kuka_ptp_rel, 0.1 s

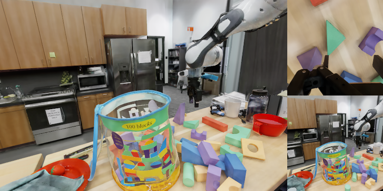R joints -20 9 12 -119 -1 127 -66, 559 -84 160, -2 1 -100, -84 54 3, 74. Camera 113 556 437, 80 -53 -27, -57 -82 -7

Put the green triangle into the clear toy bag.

PTP_REL {A1 -0.10, A2 0.48, A3 -0.10, A4 0.39, A5 -0.04, A6 -0.17, A7 -0.17}
GRIP(73.9)
